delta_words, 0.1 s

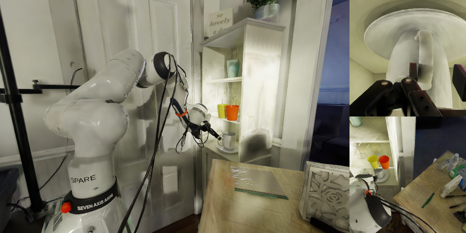R 299 359 954, 72 69 11, -14 -1 99, 44. Camera 452, -1 20 98, 100 3 0

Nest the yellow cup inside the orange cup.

R left 49 up 60 near 24 tipnear 1 cw 7 tipright 6 open 18
